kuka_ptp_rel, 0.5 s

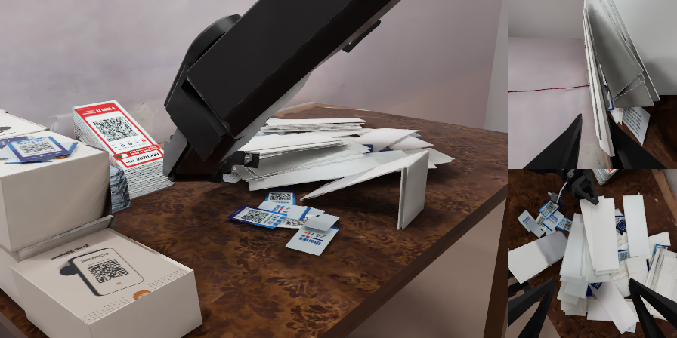R joints -76 39 89 -105 -77 -2 62, 430 -79 263, 17 36 -92, 91 -42 1, 99. L joints 42 -25 -75 39 -34 30 49, 526 110 69, 31 -93 -19, -7 17 -98, 29. Camera -189 734 358, 68 -65 -33, -69 -72 -1

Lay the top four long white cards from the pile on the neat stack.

R: GRIP(100.0)
L: PTP_REL {A1 0.82, A2 2.01, A3 -1.15, A4 -2.93, A5 -1.38, A6 -0.80, A7 -0.70}
L: GRIP(34.0)
